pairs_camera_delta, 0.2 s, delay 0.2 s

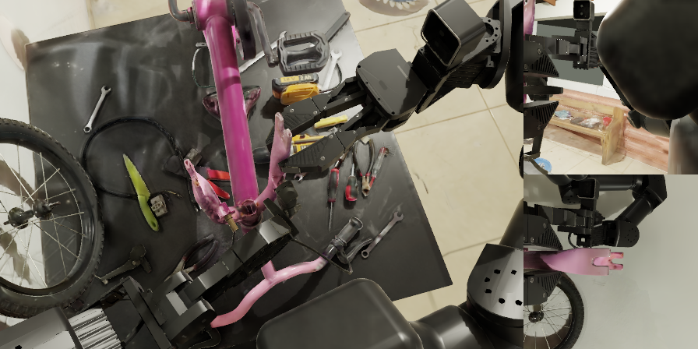R 25 -27 489, -86 51 -2, -49 -83 27, 26. L 21 74 518, 78 -57 25, 3 43 90, 29. Camera 971, 0 -31 -95

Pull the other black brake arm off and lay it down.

R: position x=+0 y=+0 z=+0 grip=-26 | L: position x=+13 y=-6 z=+5 rotation rx=+0.0 ry=+0.0 rz=+0.2 grip=-29
